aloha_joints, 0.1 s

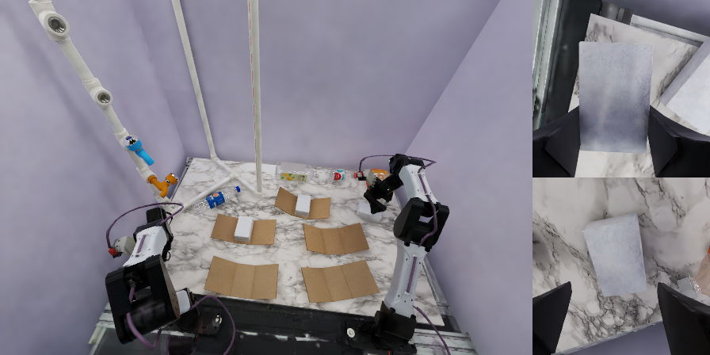R joints -13 140 134 -79 -19 -74, 475 -389 87, 15 30 -94, 88 -47 -1, 89. L joints 29 72 38 -46 -36 -72, 145 469 66, -16 59 -79, 97 25 -1, 61. Camera -130 58 851, 68 4 -73, 7 -100 2
[0.511, 1.259, 0.667, -0.796, -0.621, -1.261, 0.69, -0.224, 2.435, 2.332, -1.378, -0.325, -1.293, 1.00]

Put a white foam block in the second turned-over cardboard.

[0.511, 1.259, 0.667, -0.796, -0.621, -1.261, 0.60, -0.217, 2.494, 2.410, -1.454, -0.272, -1.400, 1.00]
